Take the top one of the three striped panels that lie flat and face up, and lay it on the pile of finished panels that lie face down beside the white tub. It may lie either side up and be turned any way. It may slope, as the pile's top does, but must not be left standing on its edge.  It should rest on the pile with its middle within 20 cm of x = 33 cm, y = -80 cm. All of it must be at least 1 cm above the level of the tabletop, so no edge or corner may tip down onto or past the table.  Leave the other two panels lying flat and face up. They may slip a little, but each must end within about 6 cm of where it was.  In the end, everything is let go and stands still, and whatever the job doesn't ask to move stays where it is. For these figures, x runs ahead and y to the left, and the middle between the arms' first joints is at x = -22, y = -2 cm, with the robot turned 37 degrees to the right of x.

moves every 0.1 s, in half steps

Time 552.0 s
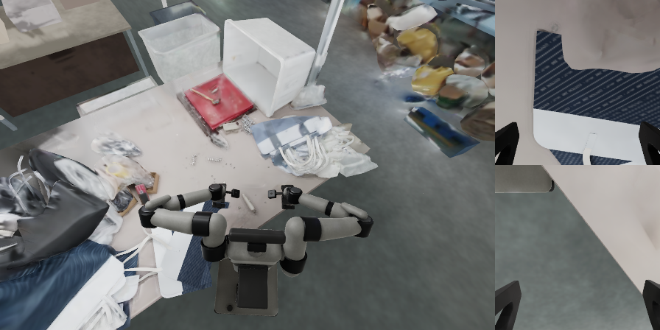C560 R559802368502600503504497600089e611714311 L467802369499600497499497400089e411714319

R496504496498502502500 L492504494500500500460
R490508492494504504500 L483508487500502500460
R479516481488508509460 L465516474500502500460
R467524471481512515460 L452522464498504500460
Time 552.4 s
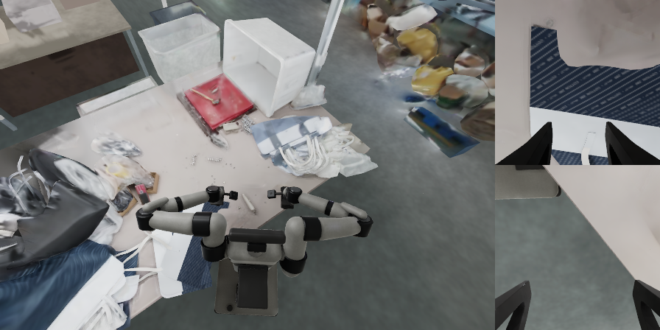C560 R557803366498600498508502600064e611716312 L463804365500600497497497400031e410712315

R460532460477516519472e493516518 L440526459498502502461e496456450
R454534456475518521493e493518520 L438526459500502502477e500456450
R454532460473518521500 L435516471504502500500
R450532464475518523500 L435512477506504502500
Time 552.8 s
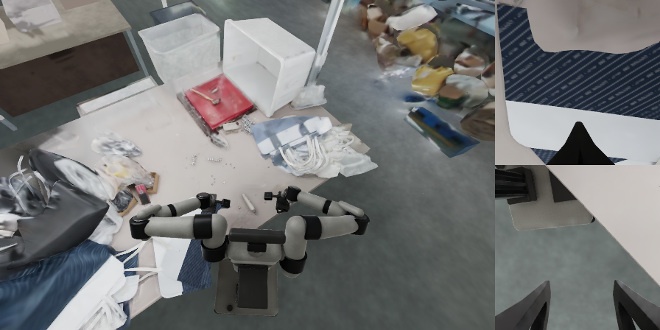C560 R550808359484597484517519597046e611719315 L455809358501600497494497400000e409706307

R454538454473520521500 L430524461
R454538450471520521500 L436526461500502502500
R454534456471520523500 L436526459500504500500
R452534456473520523500e496534508 L434526455
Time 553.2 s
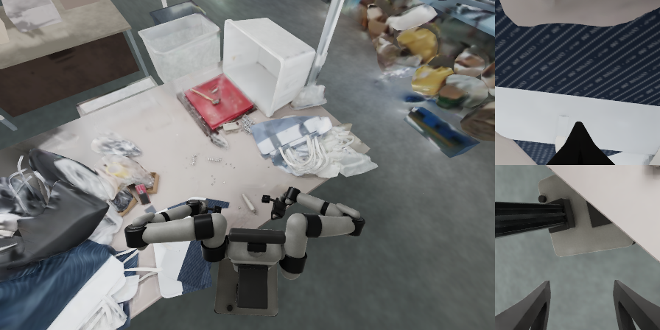C560 R540815349464588469528542586046e611729316 L442814350501600499491499400000e409701298

R452534456473518523500e494532506 L434526455500502502500
R452532458473518521500 L436528455500504502500
R450532460473520521500 L438528455
R450532458475520523500 L436526455498504502500
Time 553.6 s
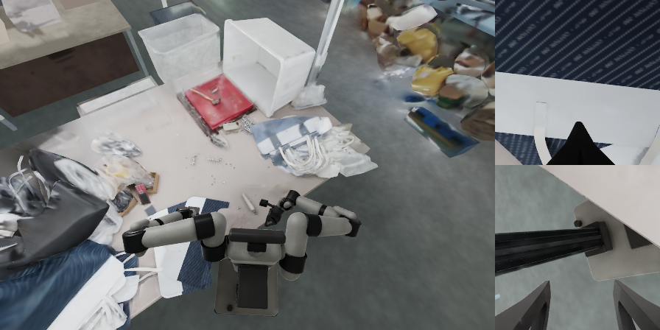C560 R531821340448575459531561573046e610736316 L430819342501600500488500401000e410698293

R450532456475518523500 L438526455
R452530458473518523500 L440526453498504502500
R448528456475518521500 L440526453
R448524452477518521500 L440526451498504502500
